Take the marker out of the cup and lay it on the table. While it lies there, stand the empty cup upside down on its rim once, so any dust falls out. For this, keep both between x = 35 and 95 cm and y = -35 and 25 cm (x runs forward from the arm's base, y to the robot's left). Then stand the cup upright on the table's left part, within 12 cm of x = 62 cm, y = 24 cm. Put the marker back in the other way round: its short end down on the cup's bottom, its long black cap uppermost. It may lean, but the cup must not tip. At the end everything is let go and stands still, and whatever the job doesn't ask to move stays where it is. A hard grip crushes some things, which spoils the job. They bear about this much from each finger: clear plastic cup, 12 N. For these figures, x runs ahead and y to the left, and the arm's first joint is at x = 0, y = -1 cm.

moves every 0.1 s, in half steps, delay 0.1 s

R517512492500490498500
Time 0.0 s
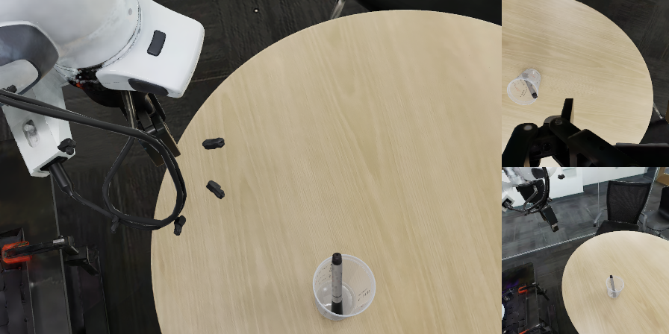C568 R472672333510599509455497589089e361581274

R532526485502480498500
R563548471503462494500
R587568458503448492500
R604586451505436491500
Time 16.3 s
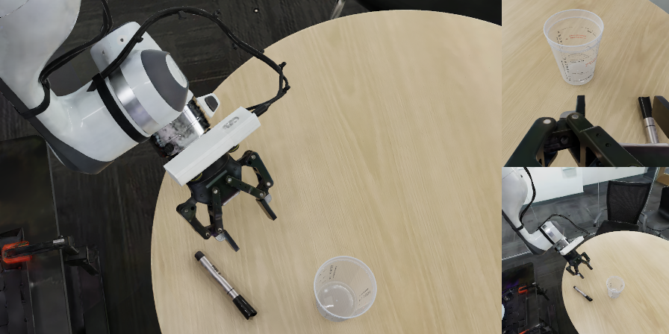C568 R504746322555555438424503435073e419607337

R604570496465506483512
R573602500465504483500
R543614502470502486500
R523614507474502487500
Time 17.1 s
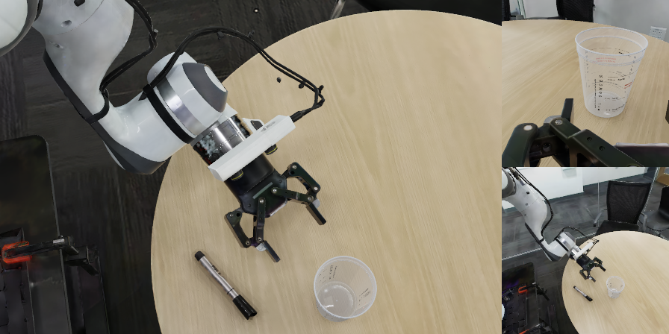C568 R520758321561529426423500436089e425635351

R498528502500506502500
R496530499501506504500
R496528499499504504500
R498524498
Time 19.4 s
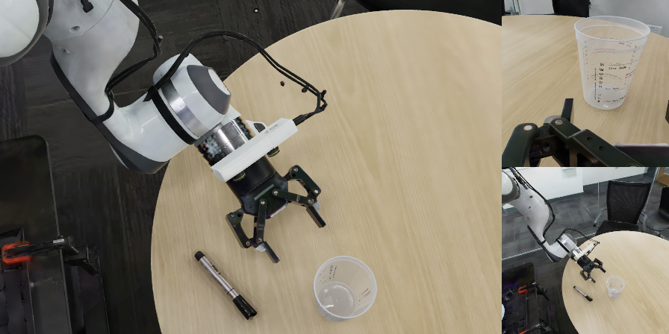C568 R520762321559529425421499438089e426639351

hold
R516518482
R531536463
R540546452
R555552442
R565554441
R559544460503496495500
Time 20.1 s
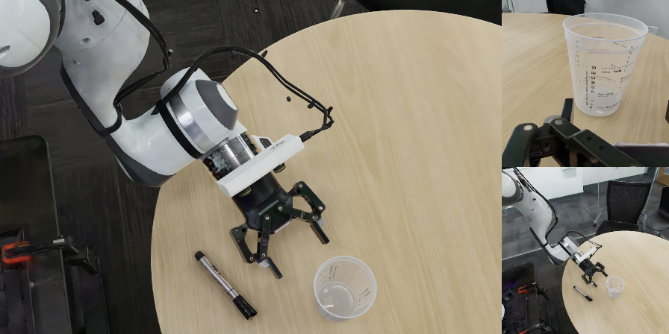C568 R522764314557529423420497440089e429640350

R558536466505494495500
R555528472505494495500
R553524475505494493500
R546522482503494494500
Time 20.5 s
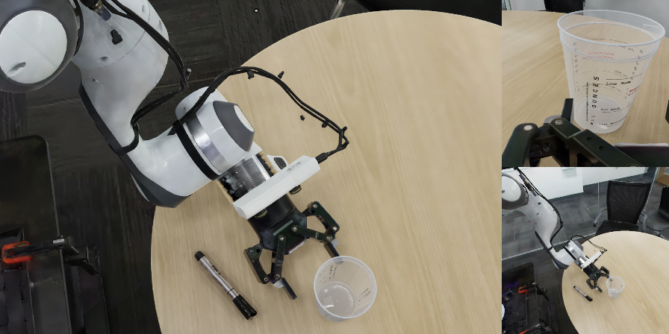C568 R527767307557530423420497440089e433643348

R542522484503494495500
R541522486503494495500
R539522487503494495500
R539522487503494495500
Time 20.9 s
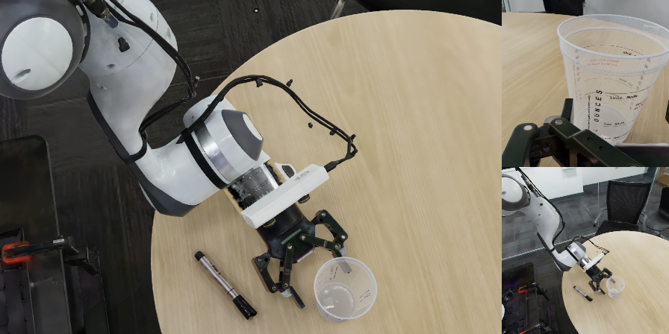C568 R530767304557529423420497440089e435644346

R539522487503494495500
R539522487503494495500
R539522487503494495500
R533522491503494495500
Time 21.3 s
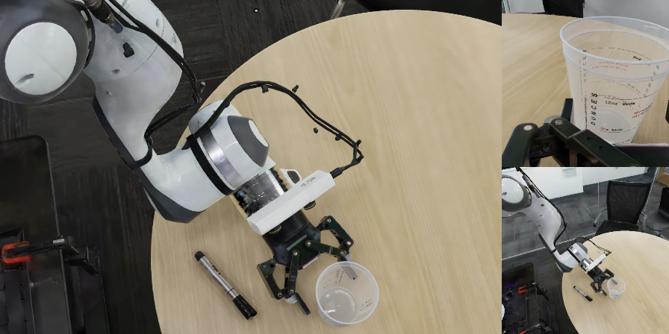C568 R532767301556529423420497440089e436645346

R530522496503494495500
R526522500503494495500
R525522503503492495500
R525522503503492495500
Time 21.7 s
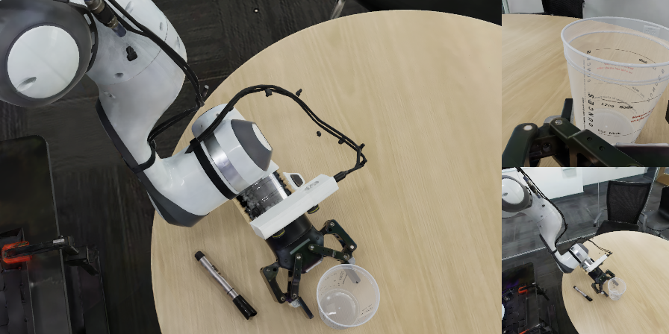C568 R533767300557530423420497440089e437645345

R520518501503494495500
R514512500
R508506503
R505502503
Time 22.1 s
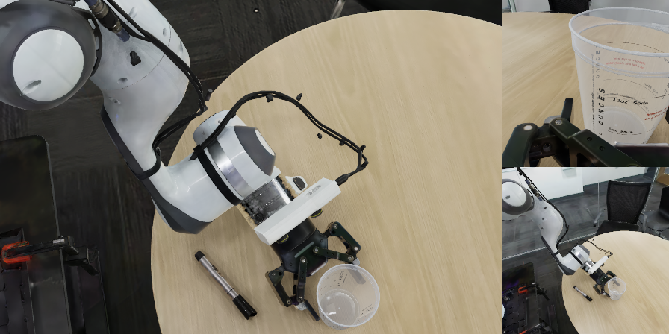C568 R536770300559530425422500438089e437648345

hold
R498496502
R498496500
R496496499
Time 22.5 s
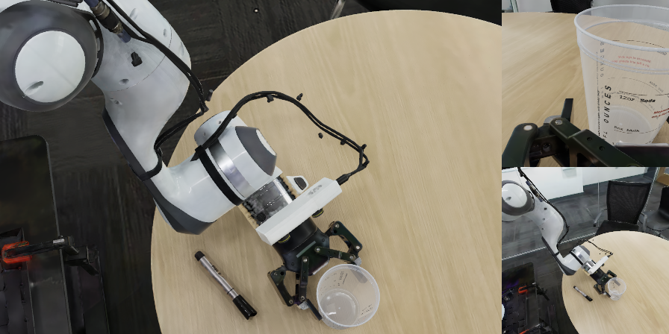C568 R536770301560529425422500438089e437649345

R496496499
R496496499
R496496499
R496496499
R496496499
R497496494
R498494488
R500494482
R499494480
R498496484
R497496490
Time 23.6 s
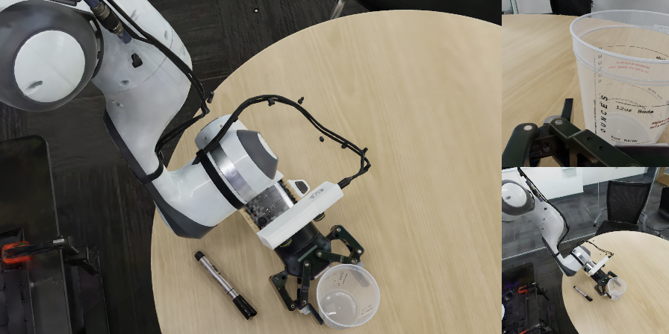C568 R537769299560529425422500437089e437649345

R495498497
R496498499
R496498499
R496498499
R496498499
R496498499
